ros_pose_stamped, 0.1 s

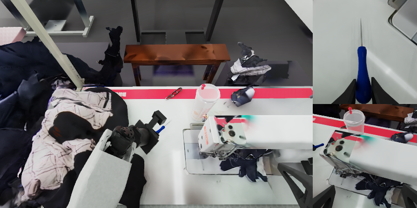R 362 -246 295, 75 21 -63, 27 -96 0, 89. L 498 68 56, 38 -42 -82, -74 -68 1, 20. Camera 305 46 621, 51 3 -86, 3 -100 -2
right_pose: {position: {x: 0.3623, y: -0.2460, z: 0.2946}, orientation: {x: -0.895, y: -0.125, z: -0.424, w: 0.057}}
right_gripper: {position: 0.0889}
left_pose: {position: {x: 0.4985, y: 0.0677, z: 0.0557}, orientation: {x: 0.874, y: -0.383, z: 0.271, w: 0.123}}
left_gripper: {position: 0.0201}

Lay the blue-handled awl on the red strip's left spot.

left_pose: {position: {x: 0.5036, y: 0.0705, z: 0.0567}, orientation: {x: 0.873, y: -0.384, z: 0.272, w: 0.126}}
left_gripper: {position: 0.0146}
